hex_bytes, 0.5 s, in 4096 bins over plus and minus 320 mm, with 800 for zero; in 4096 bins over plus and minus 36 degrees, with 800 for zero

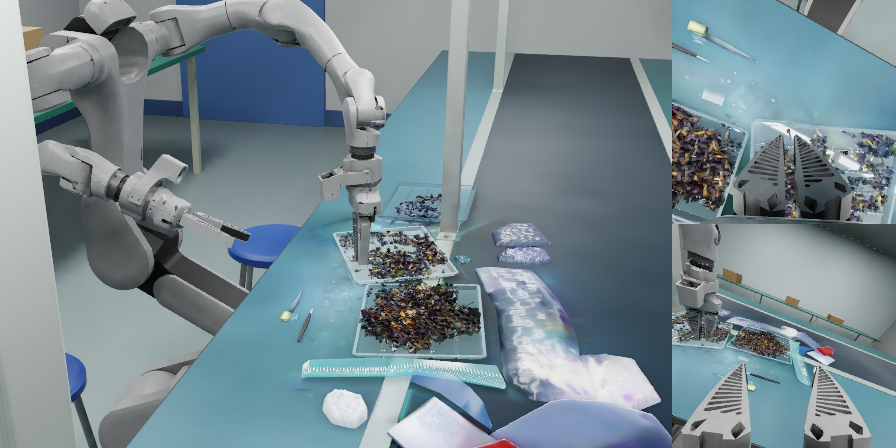R -191 617 1513, 91 34 -22, -11 -31 -94, 119. L 56 765 1766, 0 100 -1, -22 1 97, 18. Camera 805, 0 36 93, 100 0 0

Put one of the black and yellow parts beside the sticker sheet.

80080080080080080001D80A8088567FA7F8808D5F
